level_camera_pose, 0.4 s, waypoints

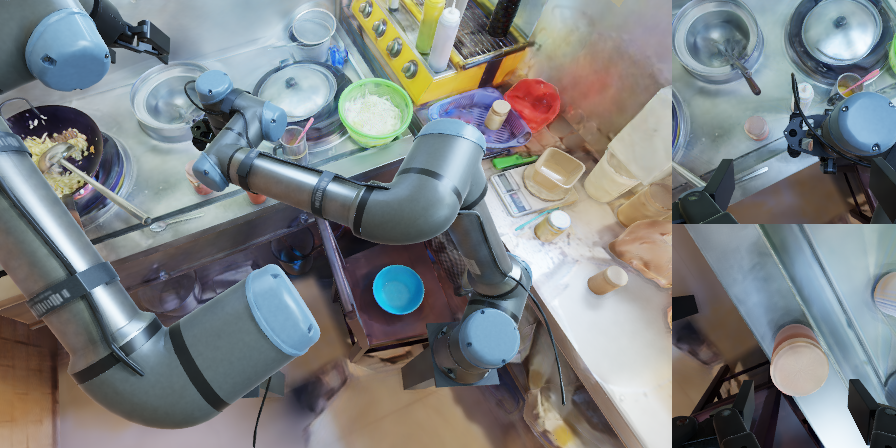R -254 866 608, 0 100 0, 12 0 99, 65. L -344 453 557, 2 89 46, 100 -1 -4, 88. Camera 999, -1 89 46, 100 1 0
R437717402500600500512500599065 L414613389502589546600499496088

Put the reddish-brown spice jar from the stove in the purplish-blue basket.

R437732402500600500513500599074
